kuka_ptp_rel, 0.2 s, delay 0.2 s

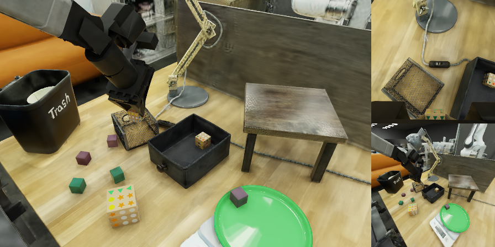R joints -1 113 75 -19 -9 -13, 452 9 126, 55 15 -82, 26 -96 0, 26. Camera 143 -405 468, 61 51 -60, 63 -78 -2

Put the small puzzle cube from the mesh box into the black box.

PTP_REL {A1 -2.62, A2 7.86, A3 5.06, A4 3.22, A5 2.17, A6 3.20}
GRIP(12.3)
